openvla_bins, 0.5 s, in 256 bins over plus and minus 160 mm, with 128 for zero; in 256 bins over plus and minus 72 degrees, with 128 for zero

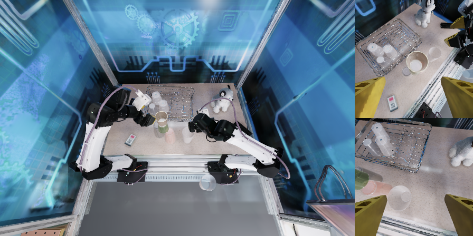R 130 30 789, -17 -20 97, 98 -18 13, 92. L -151 -28 673, 52 -1 85, 67 63 -40, 92. Camera 953, 0 -51 -86

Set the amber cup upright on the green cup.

128 128 128 128 128 128 255 128 128 128 128 128 128 254
